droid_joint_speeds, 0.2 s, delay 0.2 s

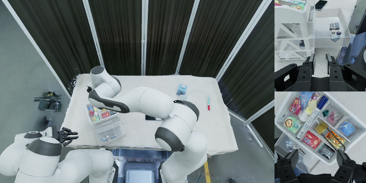R joints 28 7 24 -108 1 116 -54, 361 227 321, -4 7 -100, 87 -48 -7, 66. L joints 1 -21 74 -153 -17 105 100, 185 433 183, 31 -76 -57, -92 -38 0, 20. Camera -161 -24 1243, 56 3 -83, 3 -100 -2

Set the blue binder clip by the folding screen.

[0.06, -0.22, 0.08, -0.24, 0.18, 0.03, -0.68, 0.22, 0.01, 0.02, -0.02, 0.00, -0.02, 0.00, 0.01, 0.76]
